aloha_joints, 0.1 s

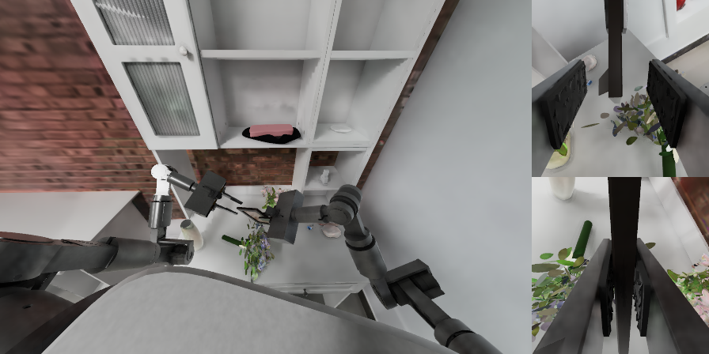R joints 149 -100 -124 -95 45 94 -29, 421 118 317, 32 69 -65, 93 -9 35, 9. L joints -116 -86 81 -112 106 -114 -110, 424 230 337, 8 -88 -47, -93 10 -35, 40. Torso joints 273. Base. Head 14 37. Camera 54 14 803, 77 20 -60, 25 -97 0
[-2.018, -1.497, 1.408, -1.952, 1.853, -1.985, -1.918, 0.43, 2.606, -1.746, -2.169, -1.655, 0.778, 1.634, -0.502, 0.09, 0.273, 0.000, 0.000, 0.000, 0.251, 0.649]

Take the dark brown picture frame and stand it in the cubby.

[-2.062, -1.439, 1.359, -1.934, 1.774, -2.026, -1.951, 0.50, 2.606, -1.746, -2.169, -1.655, 0.778, 1.634, -0.502, 0.00, 0.273, 0.000, 0.000, 0.000, 0.250, 0.648]
